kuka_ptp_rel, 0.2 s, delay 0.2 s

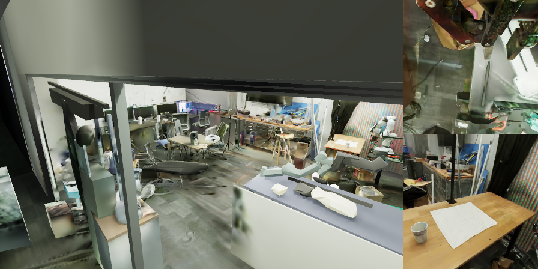R joints -60 4 1 -150 14 126 12, 189 -240 19, -6 49 -87, -99 -13 -1, 22. Camera 66 5241 1471, 65 -70 -29, -73 -68 0

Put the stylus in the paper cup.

PTP_REL {A1 -0.07, A2 1.86, A3 0.71, A4 -0.81, A5 0.88, A6 2.63, A7 -0.52}
GRIP(21.3)
